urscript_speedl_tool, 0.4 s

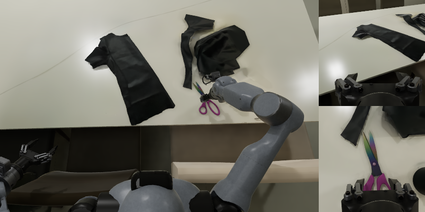R 253 1235 600, -7 96 26, 96 0 27, 58. L -480 1030 299, 30 57 76, 94 -3 -34, 90. Camera 1259, -1 91 41, 100 1 0

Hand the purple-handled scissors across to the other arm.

speedl(in_tool([-0.006, -0.002, 0.029, 0.00, 0.00, 0.00]), a=5) # right
rq_move(92) # right
speedl(in_tool([0.000, 0.000, 0.000, 0.00, 0.00, 0.00]), a=5) # left
rq_move(0) # left
